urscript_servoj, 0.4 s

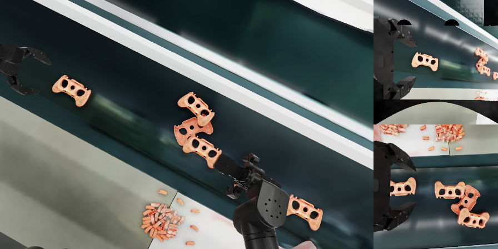R joints -99 -48 116 -90 -28 32 62, 520 -253 70, -2 8 -100, 100 7 -1, 102. L joints -25 87 -35 -79 26 2 -73, 397 507 99, 14 -38 -91, -95 -32 -1, 102. Camera 445 -85 1050, 12 8 -99, 58 -81 0
servoj([-1.7273, -0.8349, 2.0202, -1.5626, -0.4846, 0.5562, 1.0795]) # right
rq_move(14) # right
servoj([-0.4373, 1.5259, -0.6123, -1.3781, 0.4594, 0.0362, -1.2671]) # left
rq_move(14) # left

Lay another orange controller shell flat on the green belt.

servoj([-1.7216, -0.7255, 1.9680, -1.6035, -0.5064, 0.7178, 1.0707]) # right
rq_move(17) # right
rq_move(15) # left
